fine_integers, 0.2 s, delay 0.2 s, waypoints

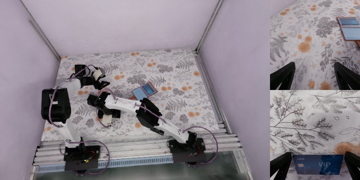R 211 142 13, 0 0 -100, 6 100 0, 92. L 445 166 92, 37 -75 -55, -89 -46 2, 70. Camera -119 -12 912, 50 -1 -87, -7 -100 -2
21070,14195,1318,-988,-31378,53,9210,44520,16616,9216,20438,-12304,10896,7020

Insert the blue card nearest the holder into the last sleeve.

21027,14105,1073,-1183,-31337,53,6970,44497,16576,9259,20398,-12301,10900,6986
